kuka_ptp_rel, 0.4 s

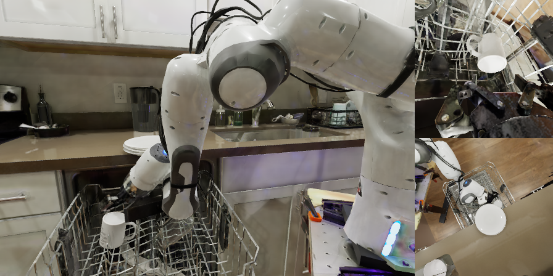R joints 33 71 -35 -102 -10 207 68, 740 31 -173, 69 -13 -71, 34 93 16, 83. Camera 184 526 224, 39 -90 -21, -92 -40 0

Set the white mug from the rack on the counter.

PTP_REL {A1 0.19, A2 0.10, A3 -0.41, A4 0.04, A5 -0.70, A6 -0.02, A7 0.98}
GRIP(83.4)
